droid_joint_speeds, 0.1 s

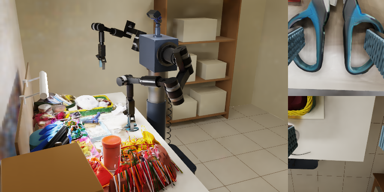R joints 20 7 -112 99 106 28, 379 -424 285, 4 1 -100, 4 -100 0, 84. L joints 22 47 -106 110 -81 121, 338 211 14, 0 0 -100, -10 -100 0, 68. Torso joints 243. Base. Camera 880 1854 872, -34 -88 -34, -93 36 0

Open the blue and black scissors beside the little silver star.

[0.00, 0.00, 0.00, 0.00, 0.00, 0.00, 0.00, 0.02, 0.03, 0.03, 0.02, 0.01, 0.00, 0.13, 0.000, 0.000, 0.000, 0.00]
